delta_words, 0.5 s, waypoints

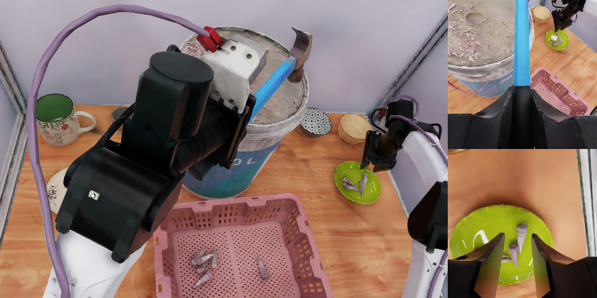R 587 816 566, 18 92 34, 97 -10 -24, 33. L 81 387 316, 59 32 74, 80 -10 -59, 21. Camera 867, 13 81 57, 99 -16 0

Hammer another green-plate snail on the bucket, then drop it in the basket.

R right 3 down 2 near 3 tipnear 1 open 1 L tipaway 0 close 21
